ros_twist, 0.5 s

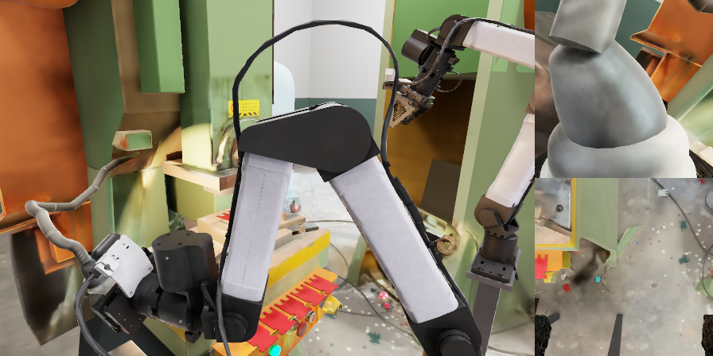R 271 -270 310, 47 1 -88, 1 -100 -1, 94. L 445 464 92, 96 25 -9, 26 -87 42, 63. Camera -42 617 384, 65 -71 -26, -74 -67 0

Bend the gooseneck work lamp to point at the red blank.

right_twist: {linear: {x: 0.000, y: 0.000, z: 0.000}, angular: {x: 0.00, y: 0.00, z: 0.00}}
right_gripper: {position: 0.094}
left_twist: {linear: {x: 0.021, y: -0.072, z: 0.019}, angular: {x: -0.52, y: -0.05, z: 0.43}}
left_gripper: {position: 0.046}
